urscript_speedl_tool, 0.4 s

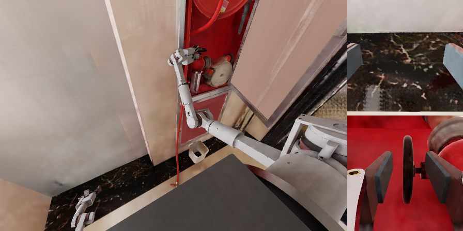R 187 184 903, 62 0 78, 0 100 -1, 36. L -634 1022 274, -36 68 64, 88 2 47, 78. Base. Head -29 41. Camera 1438, 0 66 75, 100 0 0

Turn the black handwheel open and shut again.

speedl(in_tool([0.007, -0.002, 0.067, 0.01, 0.00, 0.03]), a=5) # right
rq_move(158) # right
speedl(in_tool([0.000, 0.000, 0.000, 0.00, 0.00, 0.00]), a=5) # left
rq_move(0) # left
set_base([0.000, 0.000, 0.000])
set_head([0.00, 0.00])
